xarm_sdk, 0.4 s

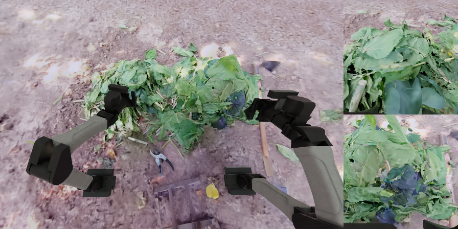R 341 -412 269, 73 -1 -68, -1 -100 0, 74. L 490 253 129, 86 -18 -47, -20 -98 0, 74. Camera 133 7 838, 32 -2 -95, -1 -100 2
right.set_servo_cartesian([341.4, -412.0, 269.2, -179.8, -47.2, -0.8])
right.set_gripper_position(850)
left.set_servo_cartesian([490.2, 253.4, 128.9, 179.8, -61.8, -11.5])
left.set_gripper_position(849)

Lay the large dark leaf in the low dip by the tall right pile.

right.set_servo_cartesian([341.3, -412.0, 269.0, -179.8, -47.1, -0.8])
left.set_servo_cartesian([506.7, 252.0, 127.8, 180.7, -61.0, -12.1])
